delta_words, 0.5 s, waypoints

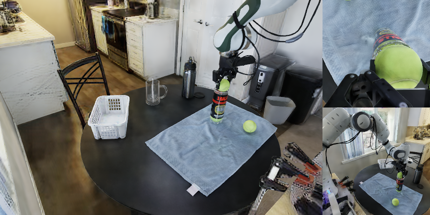R 329 506 980, 1 100 -2, -90 0 -43, 65. Camera 744, 0 55 84, 100 -1 0

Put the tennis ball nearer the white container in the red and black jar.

R right 20 up 8 near 8 tipaway 1 tipleft 1 open 23
